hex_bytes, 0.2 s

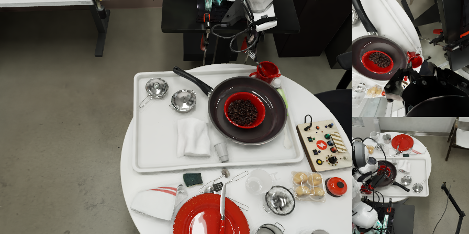R 307 780 708, 24 97 2, 53 -15 83, 58. Camera 980, -1 89 46, 100 1 0

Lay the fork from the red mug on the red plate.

84381791081C80C805582
